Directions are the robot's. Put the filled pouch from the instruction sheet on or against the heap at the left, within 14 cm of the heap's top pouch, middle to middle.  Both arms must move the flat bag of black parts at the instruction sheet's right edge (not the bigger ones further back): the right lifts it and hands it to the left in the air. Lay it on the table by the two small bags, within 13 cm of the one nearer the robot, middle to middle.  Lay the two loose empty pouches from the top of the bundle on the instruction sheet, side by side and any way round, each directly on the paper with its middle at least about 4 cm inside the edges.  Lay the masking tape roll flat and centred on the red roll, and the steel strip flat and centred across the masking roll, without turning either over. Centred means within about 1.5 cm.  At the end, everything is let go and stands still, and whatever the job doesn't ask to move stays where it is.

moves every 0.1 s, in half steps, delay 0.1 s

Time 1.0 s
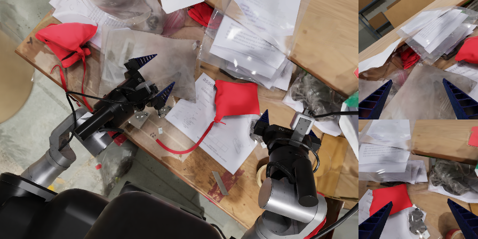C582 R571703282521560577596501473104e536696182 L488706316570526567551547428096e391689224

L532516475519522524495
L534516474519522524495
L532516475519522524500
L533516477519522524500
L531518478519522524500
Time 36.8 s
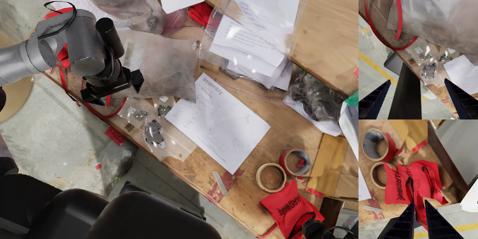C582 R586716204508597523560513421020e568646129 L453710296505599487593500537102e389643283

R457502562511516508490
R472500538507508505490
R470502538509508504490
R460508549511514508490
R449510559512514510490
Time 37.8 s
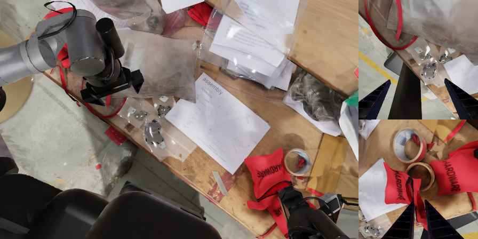C582 R569719228505593536535533412020e572659140 L453710296505599487593500537102e389643283

R465510533507508505490e486540521
R458514546510516506490e479554529
R444516553512514510490
R462512532506508508490
R462512532506508508490
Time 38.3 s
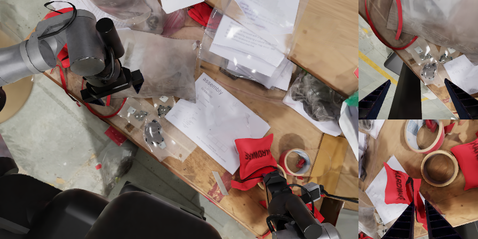C582 R559722238504590543522542412020e568670146 L453710296505599487593500537102e389643283

R460516545510514506490
R447520551512516510490
R464512531506510508490
R462512532506510508490
R459516543508514507490
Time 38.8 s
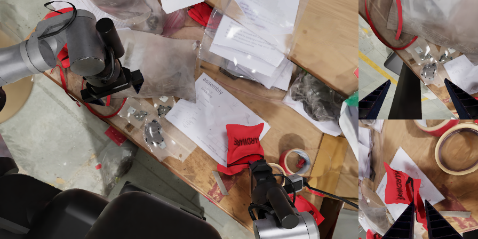C582 R550725247503587549510549413020e562679152 L453710296505599487593500537102e389643283

R443520551510516511490e437550530
R465512533507510505490e454532519
R462514532506508508490
R460516545511514508490
R445520550512516510490
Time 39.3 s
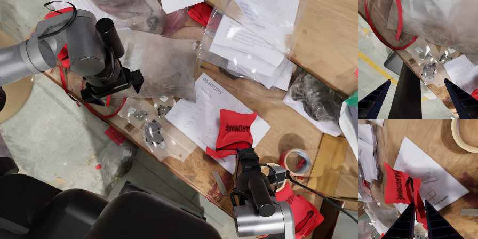C582 R541729259506583556495556417020e550688158 L453710296505599487593500537102e389643283

R463514530505510506490
R463520530505508506490
R462526541508514507490
R457528535506512508490
R469528527505508506490
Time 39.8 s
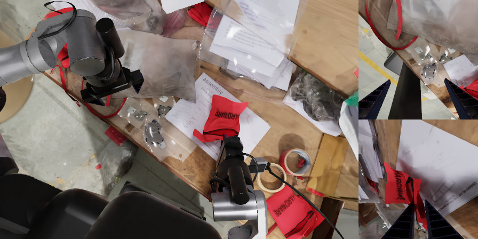C582 R531733270508578562482562424020e538693163 L453710296505599487593500537102e389643283

R473528522504506504490e501502511
R478528518502506504490e513502513
R486516512
R487514509
R487514511503502501490
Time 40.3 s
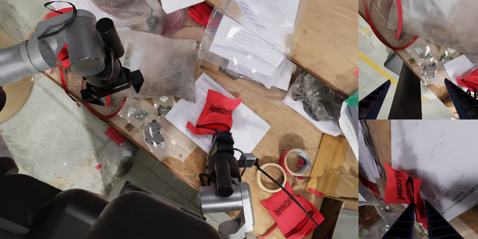C582 R526739274509577563476563426020e536694165 L453710296505599487593500537102e389643283

R487514511e513500509
R489514505501502502490e522498509
R493508508
R490508507501500502490
R492508506
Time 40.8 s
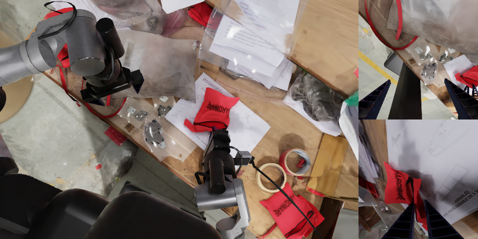C582 R524741276509576564474564428020e538694167 L453710296505599487593500537102e389643283

R492508506501502502490e513500507
R494508505e518498509
R494508501
R496506497
R496506497
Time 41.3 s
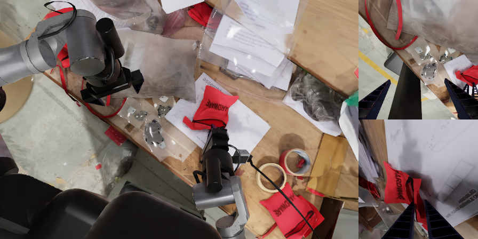C582 R524742278509575565473565429020e539694168 L453710296505599487593500537102e389643283

R496504497
R496504497
R496504497
R496504497
R496504497
R498504496500500500524
R499504498500500500524
R500500500500500500519
R502494504
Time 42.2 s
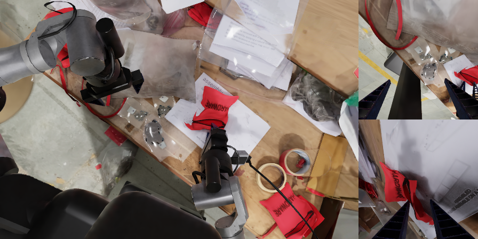C582 R523744277509576564473564428041e539694168 L453710296505599487593500537102e389643283

R502494504
R502496504
R504498503
R501474484
R498452465
R514448457496488496500
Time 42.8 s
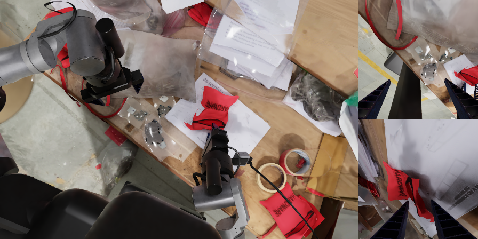C582 R523741276509576565473564428043e540694167 L453710296505599487593500537102e389643283

R531454455490478494500
R553456462488474490500
R555462466488472490500
R543472479492482493500
R545474478491482491500
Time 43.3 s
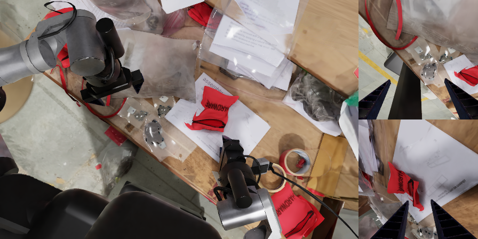C582 R532730264501581558492558419043e558686164 L453710296505599487593500537102e389643283

R546472468487474491500
R546474479492482493500
R545474478492480493500e540466496
R547474465487474493500e546454493
R546478477492482493500
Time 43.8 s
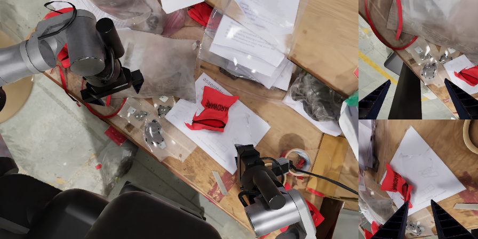C582 R542724256494587549513549414043e571677164 L453710296505599487593500537102e389643283

R546484475491482491500
R550484462487476491500
R545486473489482492500
R544490471492484493500
R548490458489478492500
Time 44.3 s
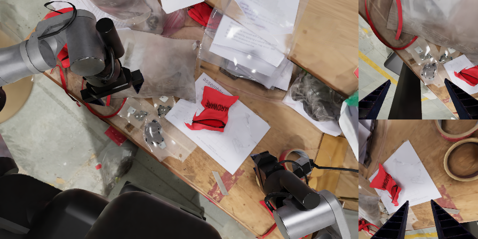C582 R553720249492592539533540414043e581665162 L453710296505599487593500537102e389643283

R551492459489482492500
R549496460488482495495e509470482
R552498452487480493495e508472480
R552498456489482492500
R548500453487480493500
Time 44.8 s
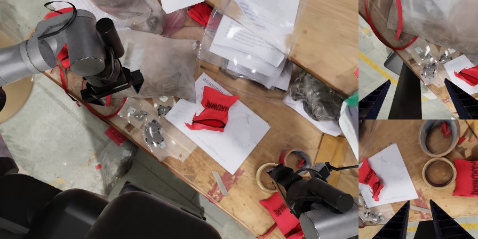C582 R565718238491595529553529420039e584655157 L453710296505599487593500537102e389643283

R553502449487480493500
R550502453488482495500
R549504451488482495494
R553502449487478493494
R547502452487482493500
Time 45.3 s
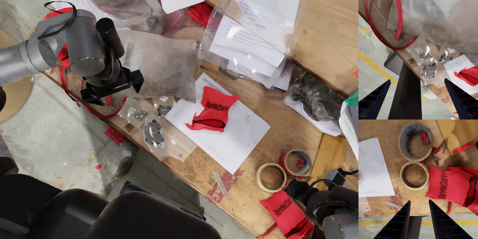C582 R577718226492598517570518430035e586647153 L453710296505599487593500537102e389643283

R548502453487482493500
R546502450487480493500
R545500455490482494500
R526502471494490496500
R521502476494492496493
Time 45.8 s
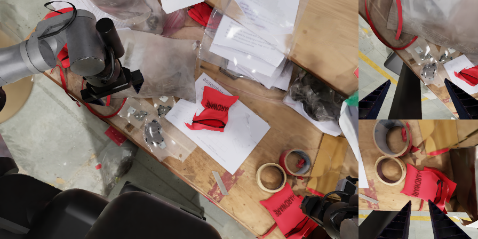C582 R588718215496600507582507443033e586641150 L453710296505599487593500537102e389643283

R523500475494490496493
R526500476494492496500
R521500480495494498500
R516500483495496498500
R513500487496496497500
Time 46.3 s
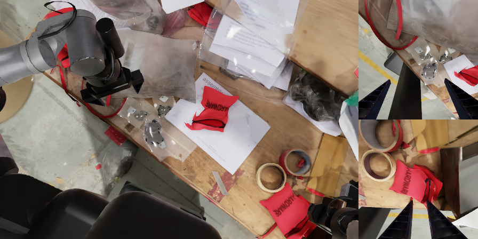C582 R593718210498600502586503449027e586639149 L453710296505599487593500537102e389643283

R510502488
R511502490497498499500
R511500490497496499500
R511500490
R508502489497498499500
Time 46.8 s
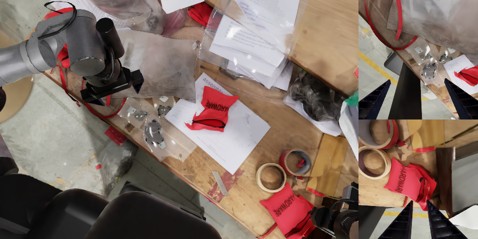C582 R596718207499600501588501453027e586638149 L453710296505599487593500537102e389643283

R504502494e502488499
R503500496e503488501
R500502496
R498502496
R498502496
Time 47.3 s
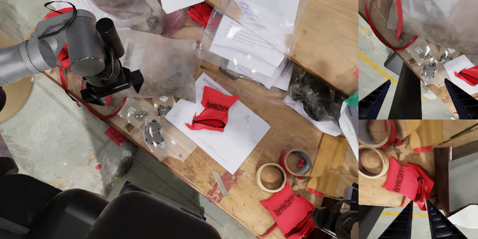C582 R596718207500600500589500453027e587637149 L453710296505599487593500537102e389643283

hold
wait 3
R503518501
R503536501
R504544500500502500500
R505544502
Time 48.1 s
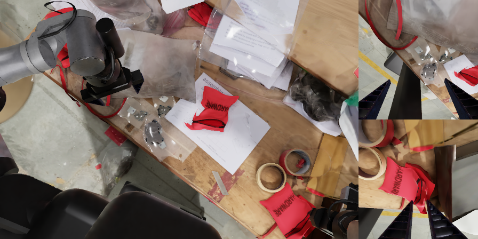C582 R597723206500600499588500453027e586638149 L453710296505599487593500537102e389643283

R505540502
R504538503500502500500
R504528503
R503518501
R504508503502500499473
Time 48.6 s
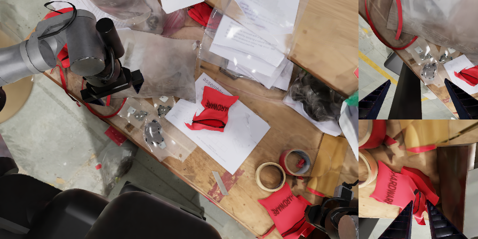C582 R597732206499600499588500452027e586644151 L453710296505599487593500537102e389643283

R503502501502500499473
R503500501499500498486
R503498501499500498492
R503498501500500500492
R503498501500500500492
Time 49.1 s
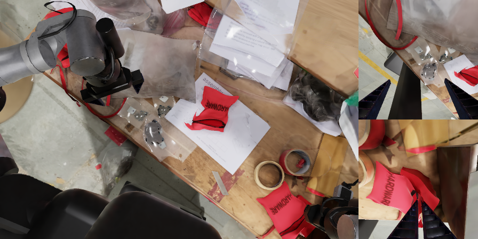C582 R597733207500600499587500451009e586644151 L453710296505599487593500537102e389643283

R501474502
R501448502
R492434511
R483432515
R488458513e503492501
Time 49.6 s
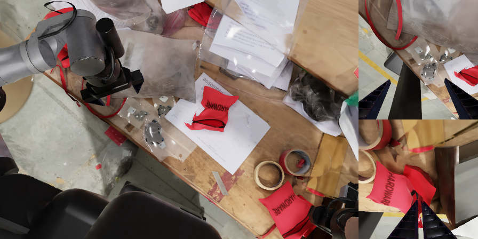C582 R596723208500600499587500451009e587639150 L453710296505599487593500537102e389643283

R498486505e499504498
hold
hold
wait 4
R483490524504506503492
R465480547506512504492
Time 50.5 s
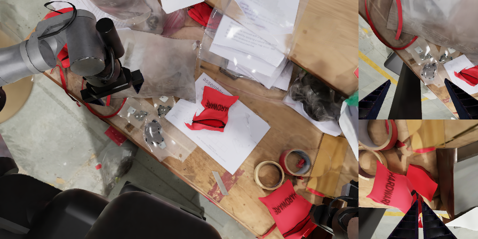C582 R595719209500600500587500450008e587639151 L453710296505599487593500537102e389643283

R457476557507514505492
R474488533503508505492
R472500534505512506492
R460510545507524510492e503516519
R471508535506516508492e503508514
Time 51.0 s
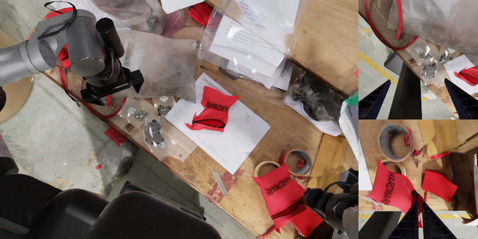C582 R587716221496600506579507439008e589641157 L453710296505599487593500537102e389643283

R471514532508518507492
R464522545512528510492
R456528551513530513492
R457530553513530513492
R473520531506518508492
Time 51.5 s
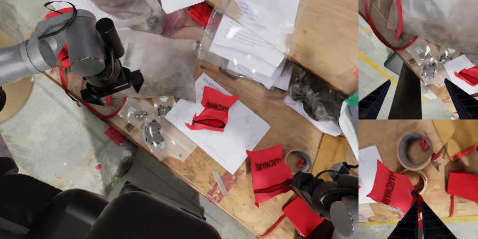C582 R578721233490598518562520424008e588648159 L453710296505599487593500537102e389643283

R471518532506518508492
R466526544510528511492
R471522530506518508492
R471520530508518507492
R464526545512526510492
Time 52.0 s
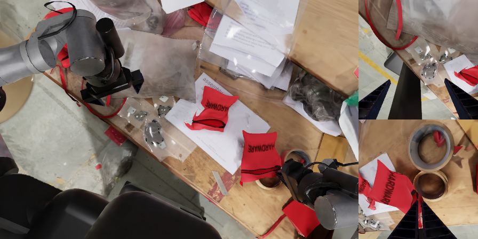C582 R571726242487595527544530415008e585657161 L453710296505599487593500537102e389643283

R469522527506516508492
R472522525505514506492e479538508
R471528537508518507492e472546512
R474522524504512507492
R482522518502506504492
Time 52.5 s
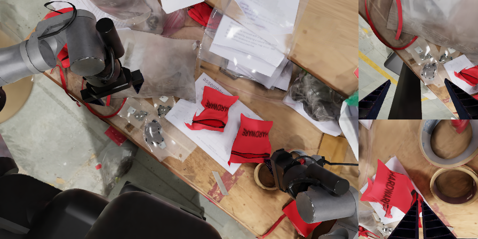C582 R564732251487592536527538412008e580667163 L453710296505599487593500537102e389643283

R484526521502506504492
R479528520500506504492
R490516512
R491514509501502502492
R491516509
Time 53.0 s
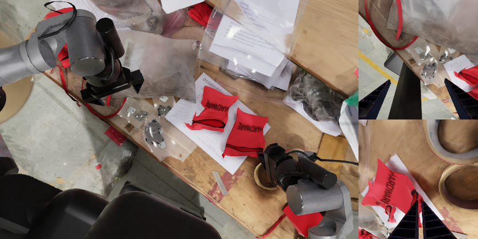C582 R561736256486592538523540411008e577671166 L453710296505599487593500537102e389643283

R488516508501504502492
R493512508
R494512505
R494512505
R494510505501502502492
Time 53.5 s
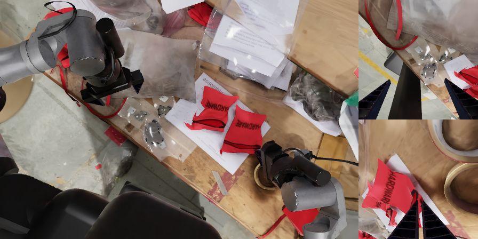C582 R559739258487591539521541411008e575674167 L453710296505599487593500537102e389643283

R494510505
R495510503
R496506500
hold
hold
